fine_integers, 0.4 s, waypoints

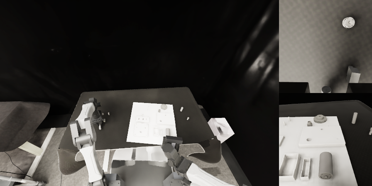R 241 -178 57, 91 -15 -38, -16 -99 0, 55. L 393 356 27, 9 4 -100, 28 -96 -2, 12. Camera -58 20 865, 70 0 -72, -2 -100 -2
24111,-17810,5743,25238,-2066,16955,5512,39278,35558,2733,-30775,-4306,-1454,1190

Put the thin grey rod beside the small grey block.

24157,-17783,5801,25232,-2102,17000,5489,39100,35927,1550,-30904,-4254,-1280,0
